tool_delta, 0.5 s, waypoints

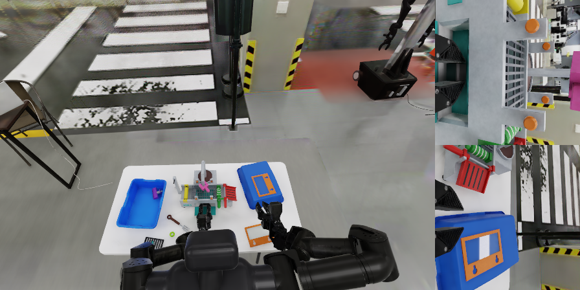R 209 1068 464, -14 54 83, 99 6 12, 22. L -103 1261 556, -1 26 97, 100 -1 1, 24. Camera 1304, -2 77 64, 100 2 0

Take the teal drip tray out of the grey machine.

R500500500500500500499 L477501404500500500476
